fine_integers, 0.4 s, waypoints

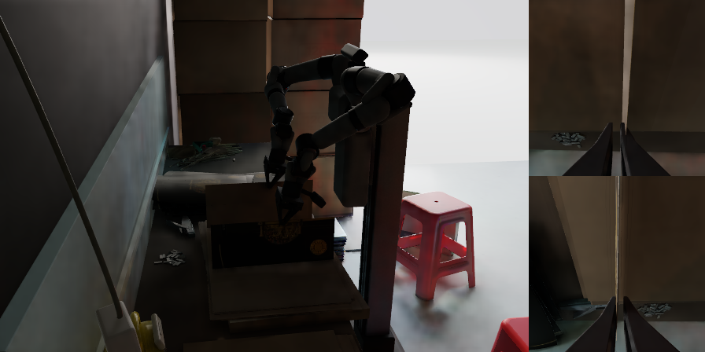R 286 54 198, 26 2 -97, -5 100 1, 6. L 279 332 185, 26 1 -97, -4 100 0, 6. Camera 485 1799 872, -10 -93 -34, -99 10 0
28628,5392,19783,-740,28777,184,610,27922,33248,18529,-635,28803,18,597

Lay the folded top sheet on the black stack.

34048,-7004,26683,-636,28765,176,0,33421,20818,25503,-491,28822,2,0
